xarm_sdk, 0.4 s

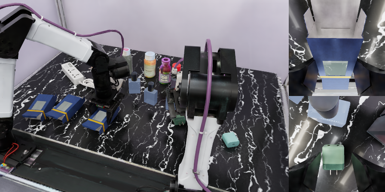R 360 -181 30, 53 38 -76, 58 -81 0, 61. L 234 79 25, 6 1 -100, -1 -100 -1, 62. Camera -305 -324 651, 72 31 -63, 40 -92 0
right.set_servo_cartesian([360.1, -181.4, 30.1, -180.0, -40.3, 35.6])
right.set_gripper_position(596)
left.set_servo_cartesian([233.5, 78.5, 25.2, -179.2, -3.6, -0.5])
left.set_gripper_position(607)

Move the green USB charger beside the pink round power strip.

right.set_servo_cartesian([353.4, -183.1, 23.3, -180.1, -39.1, 35.5])
right.set_gripper_position(411)
left.set_servo_cartesian([233.5, 78.5, 25.2, -179.2, -3.5, -0.5])
left.set_gripper_position(555)
